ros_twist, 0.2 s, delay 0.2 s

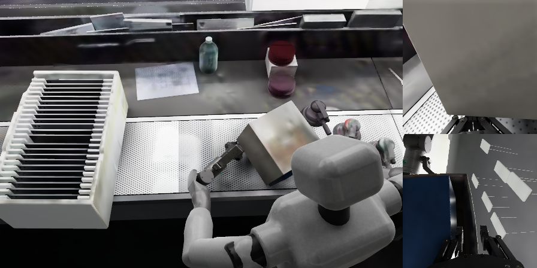R 266 -181 190, 49 84 23, -30 -9 95, 26. L 511 -37 45, 46 -87 -17, -85 -38 -36, 0. Camera -171 402 1333, 51 -19 -84, -35 -94 0

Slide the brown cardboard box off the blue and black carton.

right_twist: {linear: {x: -0.004, y: 0.001, z: 0.003}, angular: {x: -0.01, y: 0.03, z: 0.00}}
right_gripper: {position: 0.023}
left_twist: {linear: {x: 0.000, y: 0.002, z: -0.005}, angular: {x: -0.01, y: 0.03, z: 0.01}}
left_gripper: {position: 0.000}
